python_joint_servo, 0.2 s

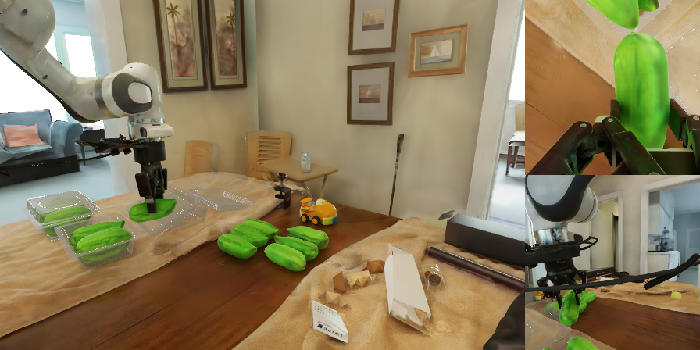R joints 57 29 -26 -103 6 120 75, 517 325 139, -7 -16 -98, 71 69 -17, 48. Camera 201 -448 435, 64 72 -27, 75 -66 -2
arm.servo_j([1.001, 0.500, -0.457, -1.792, 0.111, 2.091, 1.316])
arm.gripper.move(0.048)

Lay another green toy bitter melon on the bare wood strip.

arm.servo_j([0.937, 0.455, -0.484, -1.872, 0.200, 2.191, 1.359])
arm.gripper.move(0.008)
